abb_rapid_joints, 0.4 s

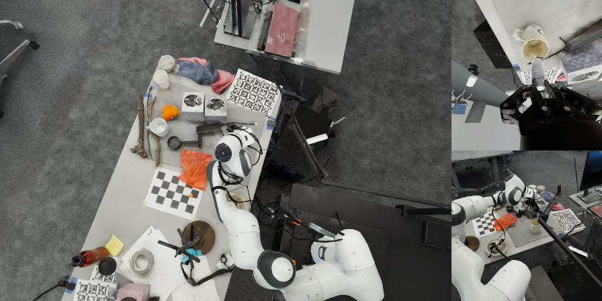R joints 29 76 -80 -103 53 132 47, 516 -471 203, -15 -58 -80, 96 -26 1, 27. Camera 503 -60 1437, 6 -23 -97, -97 -23 0
MoveAbsJ [29.4,76.5,-80.3,-103.5,52.9,131.6,47.1], vmax, fine, tool0;
g_MoveTo 26.9;

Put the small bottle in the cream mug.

MoveAbsJ [32.6,75.0,-81.4,-105.7,51.7,128.7,48.5], vmax, fine, tool0;
g_MoveTo 0.0;
